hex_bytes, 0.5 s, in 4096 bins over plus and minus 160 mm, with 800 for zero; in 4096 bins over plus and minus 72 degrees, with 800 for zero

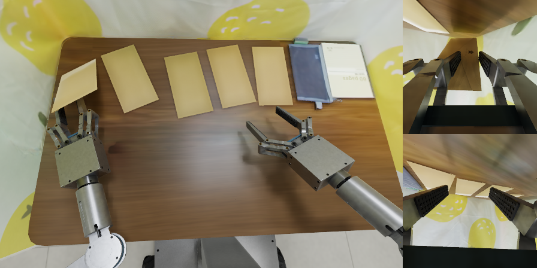R 188 465 174, -39 54 75, -89 0 -46, 84. L -300 444 200, -43 17 89, -89 8 -44, 40. Camera 529, 5 96 26, 100 -6 0

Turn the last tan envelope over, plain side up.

80080080080080080015C83A83581E8068138759F7
